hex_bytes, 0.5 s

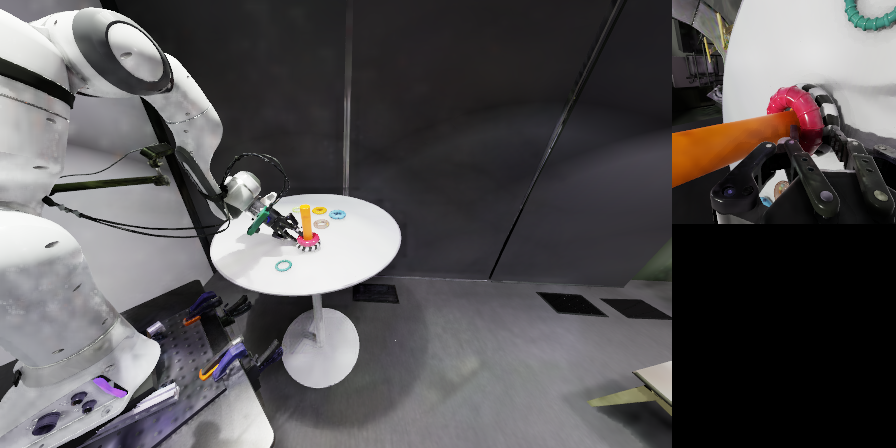R -165 451 698, 75 65 -7, -65 76 7, 36. Camera 498, 0 49 87, 100 1 0

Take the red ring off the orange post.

8097DE7E88047FC806FFD
